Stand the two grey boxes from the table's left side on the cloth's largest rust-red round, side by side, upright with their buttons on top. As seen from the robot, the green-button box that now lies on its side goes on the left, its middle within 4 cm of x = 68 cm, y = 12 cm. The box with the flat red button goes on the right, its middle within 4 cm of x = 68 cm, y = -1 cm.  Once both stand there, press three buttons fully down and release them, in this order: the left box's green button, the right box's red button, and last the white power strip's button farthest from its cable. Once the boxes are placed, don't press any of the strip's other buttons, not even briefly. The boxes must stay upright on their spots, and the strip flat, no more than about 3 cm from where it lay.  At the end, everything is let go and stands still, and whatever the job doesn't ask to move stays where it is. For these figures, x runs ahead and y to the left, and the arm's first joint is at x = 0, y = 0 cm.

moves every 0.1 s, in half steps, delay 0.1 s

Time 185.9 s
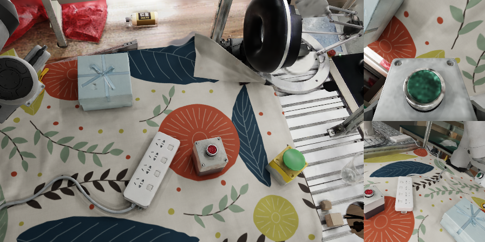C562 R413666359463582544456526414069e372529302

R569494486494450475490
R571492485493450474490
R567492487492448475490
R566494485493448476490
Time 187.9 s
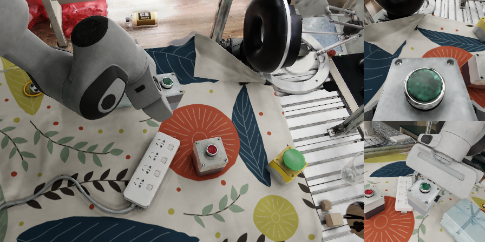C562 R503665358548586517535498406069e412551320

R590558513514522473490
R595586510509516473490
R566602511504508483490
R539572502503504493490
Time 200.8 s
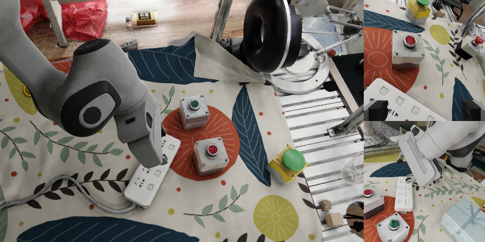C562 R502668321547582469505462408076e397552337

hold
hold
hold
hold
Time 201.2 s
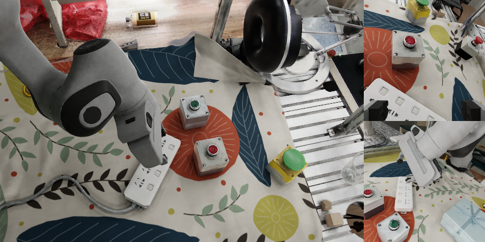C562 R502668321547582468505462408076e397552338

hold
hold
hold
hold
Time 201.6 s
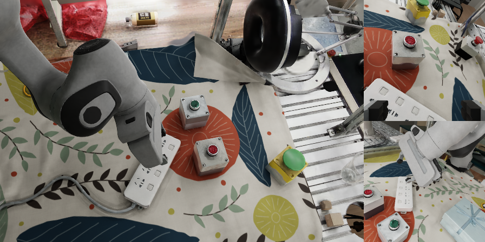C562 R502668321547582468505462408076e397552338

done
